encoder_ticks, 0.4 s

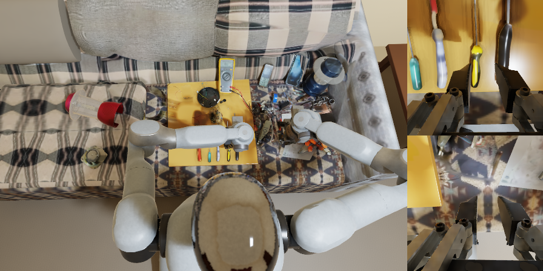R joints 18 21 -81 107 138 -37 51, 365 -323 131, 2 -1 -100, -6 -100 0, 24. L joints 1 -85 68 -85 -141 7 -78, 370 -95 72, 11 1 -99, -2 -100 -1, 28. Camera 17 45 1333, 32 -1 -95, -3 -100 0
2258,2287,1124,3267,3622,1623,2630,24,2058,1084,2825,1082,445,2126,1156,28

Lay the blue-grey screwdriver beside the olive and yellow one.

2258,2287,1124,3267,3622,1623,2630,24,1994,1299,2858,892,430,2142,1195,28
